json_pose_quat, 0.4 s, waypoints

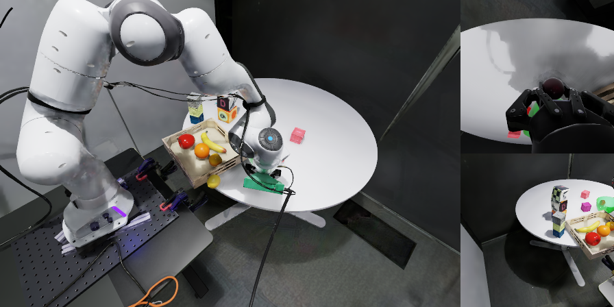R 509 -250 18, 24 18 -95, -55 83 2, 54. Camera 55 -542 758, 46 48 -75, 73 -69 0
{"arm": {"position": [0.509, -0.250, 0.018], "rotation": [0.141, -0.283, 0.947, 0.053], "gripper": 0.054}}

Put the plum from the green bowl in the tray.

{"arm": {"position": [0.457, -0.264, 0.103], "rotation": [0.129, -0.232, 0.963, 0.051], "gripper": 0.014}}
